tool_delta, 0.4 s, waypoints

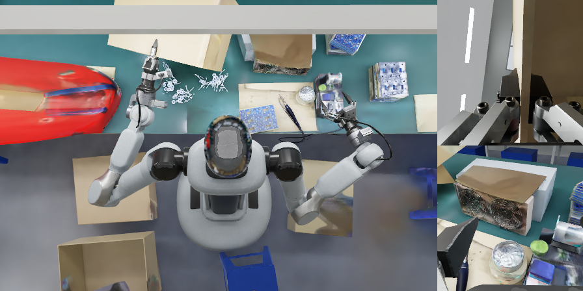R 474 1376 416, -37 26 89, 92 0 39, 98. L -238 1199 576, 24 -35 90, 17 93 32, 5. Camera 1600, 0 99 15, 100 0 0

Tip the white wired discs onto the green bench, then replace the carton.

L480427509480514497495
